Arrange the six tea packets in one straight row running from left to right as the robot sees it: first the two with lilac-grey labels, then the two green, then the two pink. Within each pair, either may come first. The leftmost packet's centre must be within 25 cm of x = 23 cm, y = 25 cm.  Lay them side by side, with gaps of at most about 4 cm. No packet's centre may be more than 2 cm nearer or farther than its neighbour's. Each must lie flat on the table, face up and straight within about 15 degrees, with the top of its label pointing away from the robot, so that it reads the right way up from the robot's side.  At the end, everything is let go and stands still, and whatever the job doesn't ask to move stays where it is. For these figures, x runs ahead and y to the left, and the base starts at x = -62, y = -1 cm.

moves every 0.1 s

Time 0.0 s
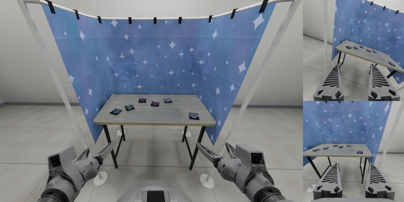C530 R568608337497538593600501502119e553563175 L443609335499538592594470513118e458563172 E500530

R498500506499496500495 L501500505499504501495 B500500501 E500498
R497501512497493500495 L502501510498507502495
R493500526495486499495 L507498522497515503495e453547532
R490499536494480499495 L510497531495521505495e432563556
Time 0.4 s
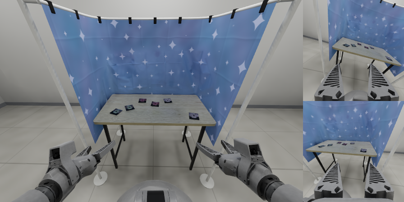C530 R567610343484545588598501517112e564578189 L443612339511544589596473501112e444574182 E500530

R486495549492474498495 L514495544495529509495
R486495557490470496495 L513495552495533511495
R491492561489468492495e617510643 L508493555495533514495
R499490562488470488495e608465634 L504493553495532516495
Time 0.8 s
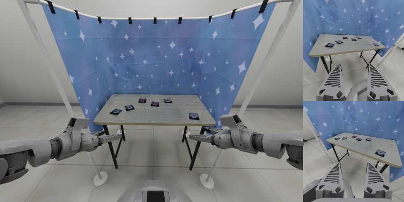C531 R557614359454559566583504555103e596596232 L447614357543556571590485458104e403586221 E500530

R506491549485478484500e583441622 L498494548492529519495e411424604
R518487541483486481500e561424612 L492492546491526522500e432399603
R523481530489495484500 L483489536490516522500e461406590
R524477522494501487500e534426546 L474483528490507521500e481411573
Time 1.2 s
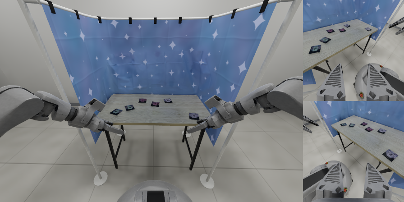C530 R559613370456581539571505571101e621570272 L450616368545578544575494434101e382555257 E500530

R521483514495503488500e525432532 L475479520492500516500
R522482514495504489500 L477476517495497513500
R521475518498505491500 L479477516497496510500
R516473517499505493500 L482475515498496508500
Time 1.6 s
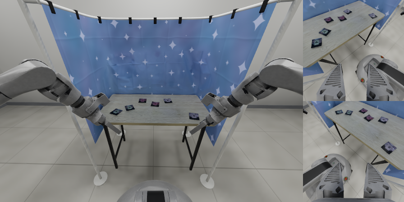C530 R563615369467590529573505568101e627551282 L446616368532589533576496435101e381532273 E500530

R513474517499504494500 L486474515499496507500
R510474516499503494500 L489474515499496506500
R509472516499504494500 L490474515499496506500
R507472516499504494500 L493475513498496507500
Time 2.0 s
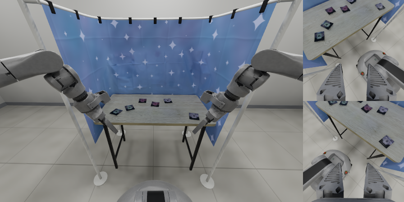C530 R568613368478595521577504563101e625534291 L440614367521595524580498440101e386514283 E500530

R509473514496505492500 L492474511495495508500
R510475511492506490500 L491473511492494510500
R513471513489508488500 L488471511488492512500e559429541
R514472510486509486500 L486470511486491514500
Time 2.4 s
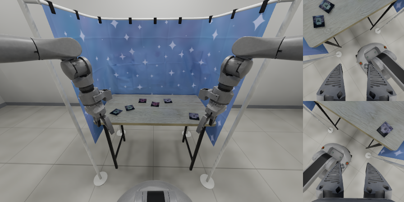C530 R573611365492600505584505555101e618516302 L435613363508600506585497448101e398495297 E500530

R510473510487508488500 L489471513488492513500
R506477510490506490500 L493478508489494510500
R504486507494503493500 L497486505492496507500
R501491506496501496500 L498491505496499505500e546495511
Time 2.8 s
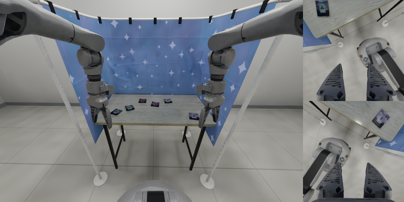C530 R577605366505599487589502545101e596497314 L431606363495599487591500459101e431481310 E500530

R501496502498500498500e483492505 L499495502498500503500
R499498502 L501496505
R498498502 L499499503
L498500502
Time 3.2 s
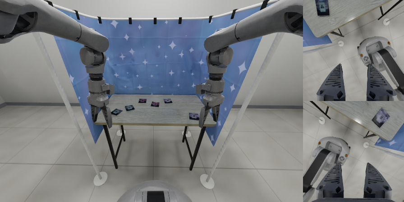C530 R577604367506599485589501545101e592495316 L431605364493599486591501458101e436481311 E500530

L498500501
L500500501
L500500500
hold
B505500500
B510500500
B515500500
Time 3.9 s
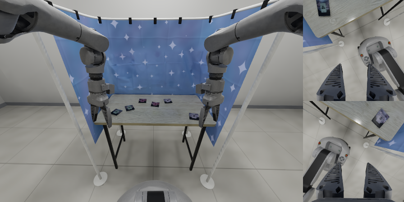C530 R577604367506599486589501545101e592495316 L431605365493599487591501458101e436481312 E500530

B518500500
B520501499
B521501499
B521501500
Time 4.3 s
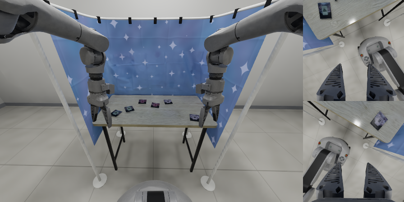C530 R573603367506599486590501544101e588494316 L427604367492599487590501457101e432480314 E500530

B522501500
B522501499
B522501499
B521501499
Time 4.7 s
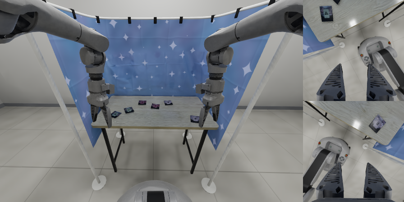C530 R578604365506599486590501544101e593495313 L432604364492599487590501457101e437481311 E500530

B521501499
B521501499
B521502499
B521502500
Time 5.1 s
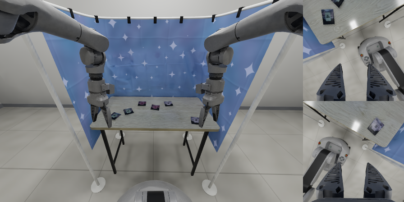C530 R577605366506599486590501544101e592496314 L432606365492599487590501457101e436482312 E500530

B522502500
B522502499
B522502499
B522502499
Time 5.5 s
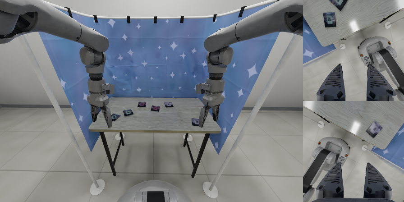C530 R578605367506599486590501544101e593496316 L432606367492599487590501457101e436482314 E500530

B521501499
B521501499
B521501500
B521502499
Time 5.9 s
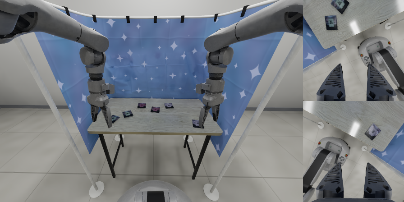C531 R577606365506599486590501544101e592497314 L431607365492599487590501457101e435483312 E500530

B521502499
B521502499
B522502499
B522501499
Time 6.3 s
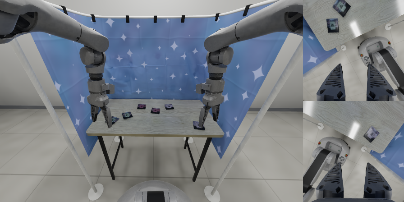C530 R578605364506599485590501543101e592496312 L432605365492599487590501456101e436482312 E500530

B522501499
B522501500
B521502500
B521502499
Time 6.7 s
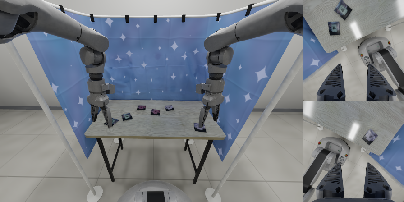C531 R576602363506599486590501543101e591493311 L431602363492599487590501456101e434479310 E500530

B521502499
B521502499
B521502499
B521501499
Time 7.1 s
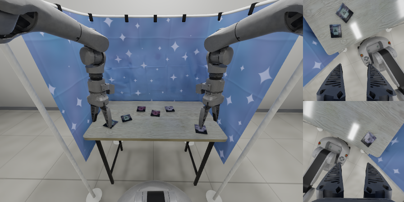C530 R576604367506599486589501545101e592495315 L431604364493599487591501458101e436481311 E500530

B522501499
B522501500
B522502500
B522502499
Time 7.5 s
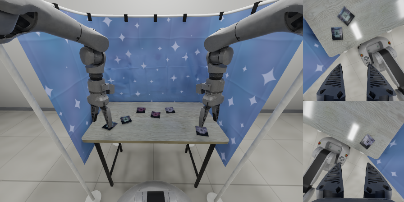C531 R577606366506599486590501544101e592497314 L431607364493599487590501457101e436483311 E500530

B521502499
B521502499
B521501499
B521501499
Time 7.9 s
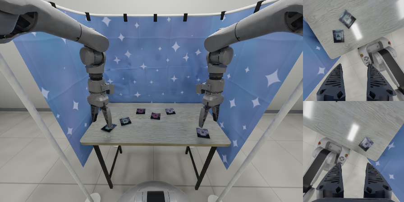C530 R577608369506599486590501544101e592499317 L431609369492599487590501457101e435485316 E500530

B521501499
B521502500
B522502499
B522502499
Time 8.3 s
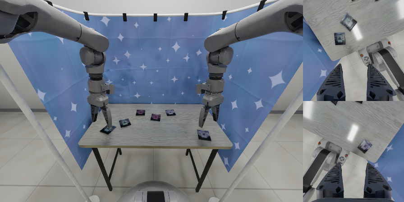C530 R578606365506599486590501544101e593497314 L433606365492599487590501457101e437483312 E500530

B522502499
B522501499
B521501499
B521501500
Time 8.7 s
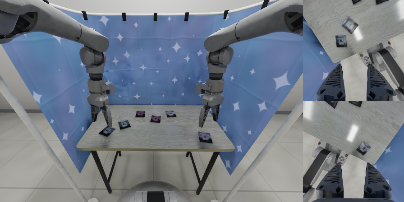C530 R577602365506599486590501544101e592493314 L432603365492599487590501457101e436479312 E500530

B521501500
B521502499
B521502499
B521502499
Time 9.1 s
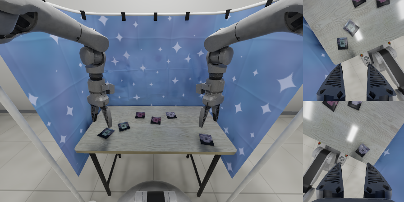C530 R576600366506599486590501544101e591491314 L430601365493599487590501457101e435477312 E500530

B521502499
B522501499
B522501499
B522501499
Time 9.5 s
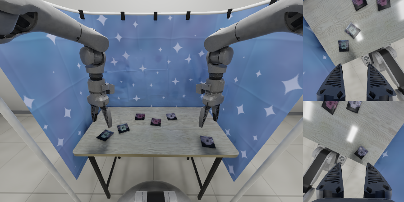C530 R578604368506599486590501545101e593495316 L432605366493599487591501458101e437481313 E500530

B522501499
B521502500
B521502500
B521502499
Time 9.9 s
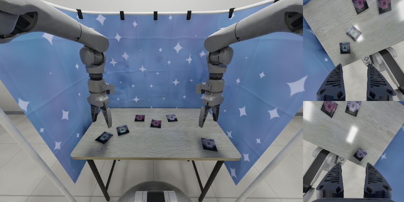C530 R578607368506599486589501545101e593498316 L432608365493599487591501458101e437484312 E500530

B521502499
B521501499
B521501499
B522501499
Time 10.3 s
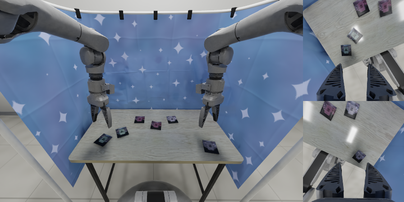C530 R579602367506599486590501544101e594493315 L433603366493599487590501457101e437479313 E500530

B522501499
B522502499
B522502499
B521502500
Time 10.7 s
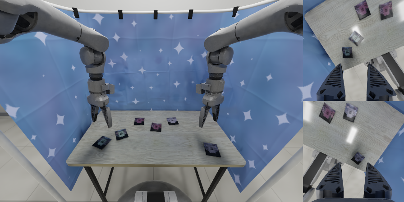C530 R575604364506599486590501543101e589495312 L429605364492599487590501456101e433481311 E500530

B521502500
B521501499
B521501499
B521501499
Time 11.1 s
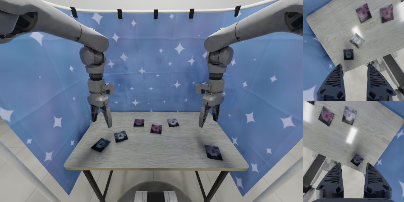C530 R579606364506599486590501544101e594497313 L433606363493599487590501457101e438483310 E500530

B521501499
B521501499
B521501499
B522502500
